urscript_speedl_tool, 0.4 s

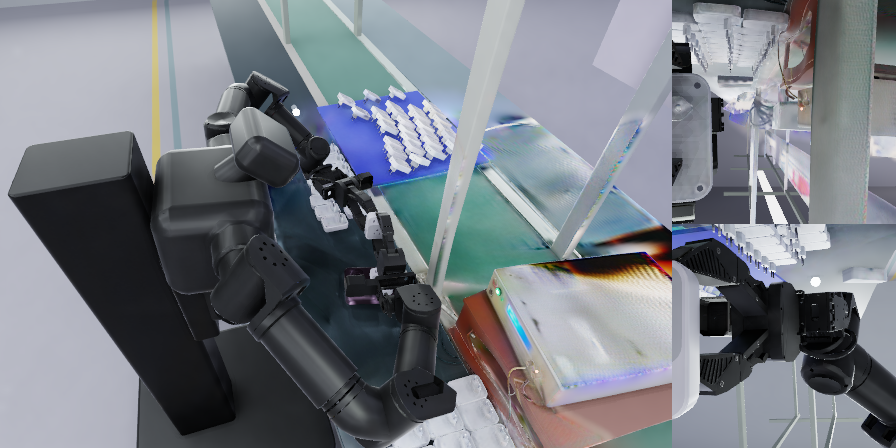R 114 789 808, -15 0 99, 5 -100 1, 82. L 101 804 832, 47 1 -88, 3 -100 0, 54. Camera 1002, 0 70 72, 100 0 0

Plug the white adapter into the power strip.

speedl(in_tool([0.009, -0.015, -0.045, 0.23, -0.02, 0.01]), a=5) # right
rq_move(88) # right
speedl(in_tool([0.017, 0.013, -0.049, 0.37, 0.01, 0.00]), a=5) # left
rq_move(6) # left
